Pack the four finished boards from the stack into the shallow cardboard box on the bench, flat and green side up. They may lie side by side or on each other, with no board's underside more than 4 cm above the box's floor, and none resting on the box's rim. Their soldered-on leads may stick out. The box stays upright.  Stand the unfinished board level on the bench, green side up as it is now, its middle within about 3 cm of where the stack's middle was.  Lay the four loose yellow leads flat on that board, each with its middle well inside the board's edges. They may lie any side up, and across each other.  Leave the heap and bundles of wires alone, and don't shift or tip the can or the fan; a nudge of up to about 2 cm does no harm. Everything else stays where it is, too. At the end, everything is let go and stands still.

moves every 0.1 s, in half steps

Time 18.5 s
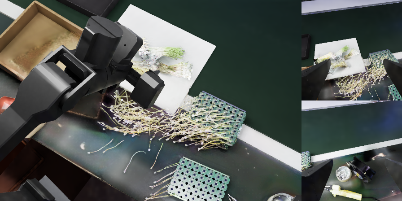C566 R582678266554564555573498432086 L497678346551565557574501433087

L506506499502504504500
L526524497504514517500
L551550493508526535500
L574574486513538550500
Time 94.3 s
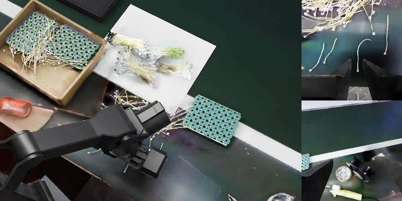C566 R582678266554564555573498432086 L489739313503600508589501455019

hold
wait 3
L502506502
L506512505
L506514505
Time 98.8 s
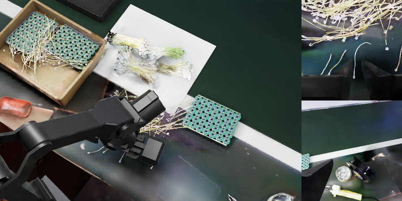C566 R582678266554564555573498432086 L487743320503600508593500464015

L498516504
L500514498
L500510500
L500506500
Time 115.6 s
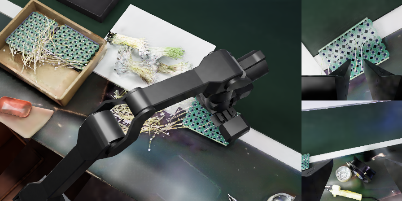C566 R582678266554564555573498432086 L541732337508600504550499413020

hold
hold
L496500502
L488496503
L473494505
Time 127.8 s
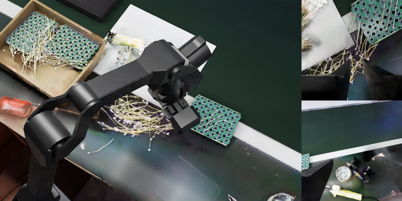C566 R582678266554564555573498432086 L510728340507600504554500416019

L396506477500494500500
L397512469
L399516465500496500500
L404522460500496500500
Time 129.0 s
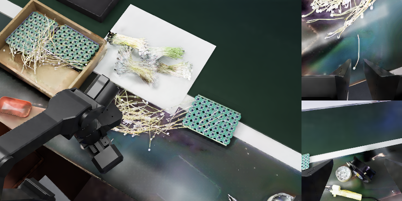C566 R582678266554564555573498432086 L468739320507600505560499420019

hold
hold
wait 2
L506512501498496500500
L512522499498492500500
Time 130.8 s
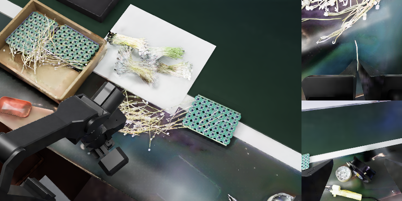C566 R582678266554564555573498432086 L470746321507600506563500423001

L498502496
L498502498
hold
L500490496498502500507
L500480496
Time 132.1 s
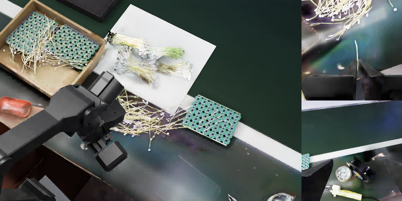C566 R582678266554564555573498432086 L470734320508600504563499422001

hold
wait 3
L504498502
L515492510
L530484521502502500500
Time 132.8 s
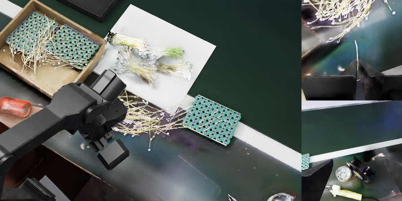C566 R582678266554564555573498432086 L472733322508600505562499422001

L545478531
L558474538500504500500
L572472544500506500500
L583474547500506500500
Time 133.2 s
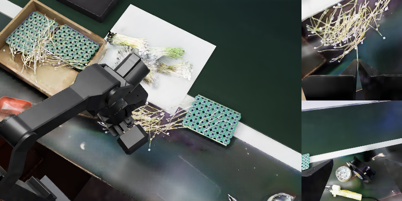C566 R582678266554564555573498432086 L485728330508600505559499420001

L594478546500506500500
L600484543500506500500
L604492539500506500500
L607500534500506500500
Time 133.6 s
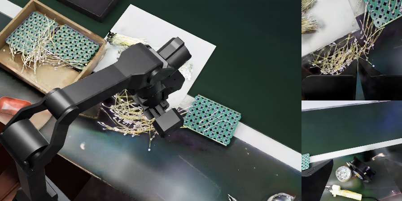C566 R582678266554564555573498432086 L505726338508600504556499417001

L608508526500506500500
L603514519500506500500
L595518512500506498500
L584520505500506500500
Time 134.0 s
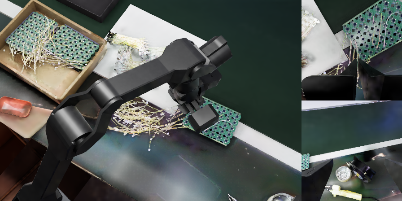C566 R582678266554564555573498432086 L525730342509600504552499415001

L572522502
L558520500500504500500
L542516499
L524510499
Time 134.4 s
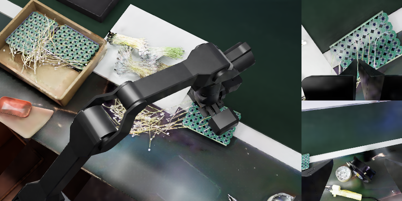C566 R582678266554564555573498432086 L536734342508600503550499413001

L508504499
hold
hold
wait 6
L502508500
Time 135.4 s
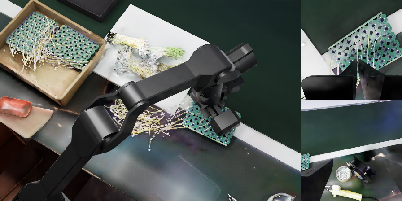C566 R582678266554564555573498432086 L536734342508600503550499413001

L504516502
L502520502
L502520502
L502520502
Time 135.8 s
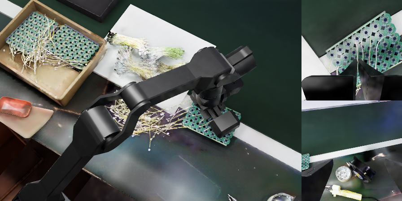C566 R582678266554564555573498432086 L537738342508600504550499413001

L502520502
L502514502
L500506502500500500514
L500502500500500500511
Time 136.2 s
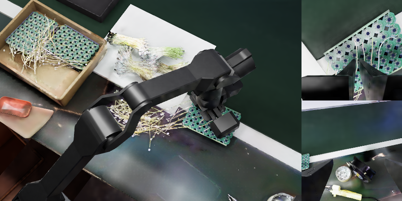C566 R582678266554564555573498432086 L537740342508600504550499413011

L500500500500500500506
hold
hold
hold
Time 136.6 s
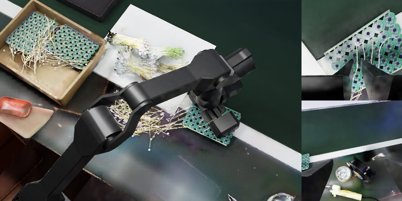C566 R582678266554564555573498432086 L537740342508600504550499413011

hold
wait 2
L498492500
L498484498
L498478498
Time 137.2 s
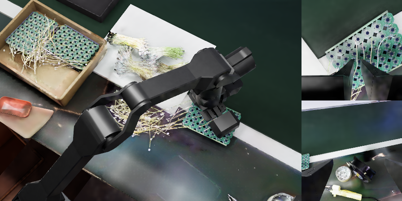C566 R582678266554564555573498432086 L537738342508600504550499413011

L498476498
L496474500500500500509
L496470500500500500509
L496482498
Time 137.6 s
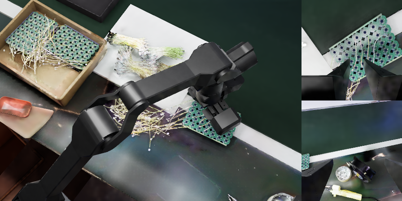C566 R582678266554564555573498432086 L536733342508600504550499413021

L498494500
hold
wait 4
L483474488
L449428468
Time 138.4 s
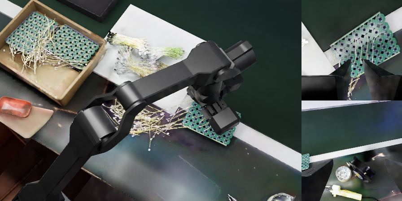C566 R582678266554564555573498432086 L534729340508600504550499413019

L438416463
L464452480
L490492495
hold
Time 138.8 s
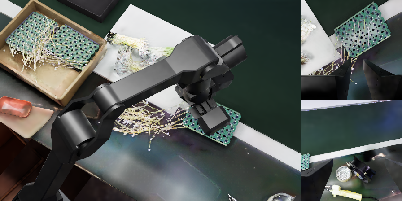C566 R582678266554564555573498432086 L528720337508600504550499414019

hold
hold
hold
hold
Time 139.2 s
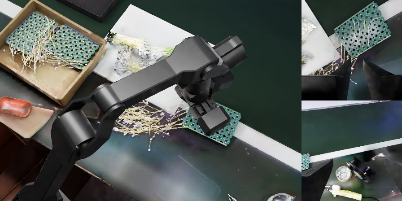C566 R582678266554564555573498432086 L528720337508600504550499414019

hold
hold
hold
hold
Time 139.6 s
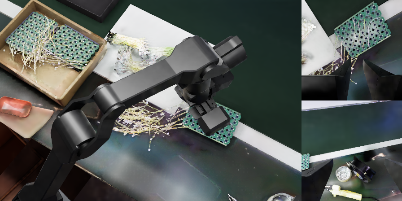C566 R582678266554564555573498432086 L528720337508600504550499414019

hold
hold
hold
hold
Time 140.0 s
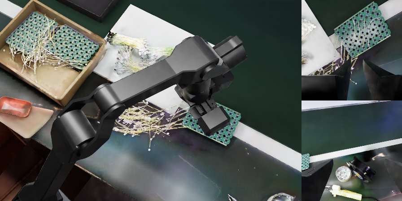C566 R582678266554564555573498432086 L528720337508600504550499414019

done
